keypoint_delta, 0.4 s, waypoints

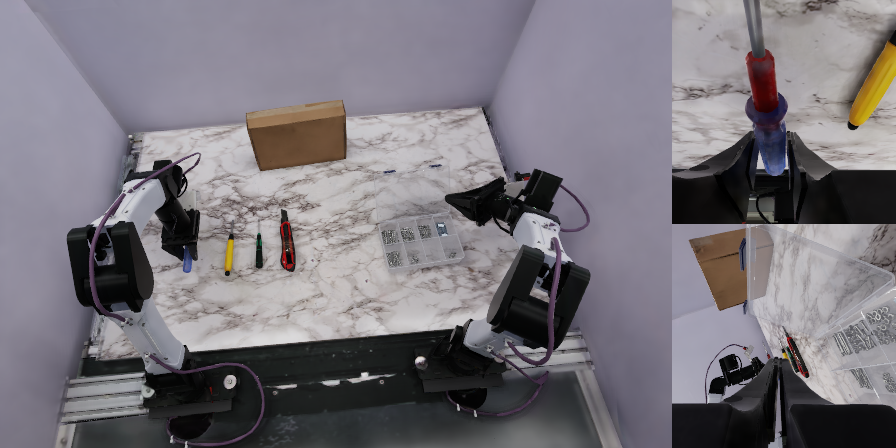R 270 790 502, -54 47 70, 26 88 -39, 0. L -387 888 406, 0 100 -5, 99 0 10, 22. Camera 949, -1 88 48, 100 2 0

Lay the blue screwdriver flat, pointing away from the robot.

R500500500 L510525491488501505511501507
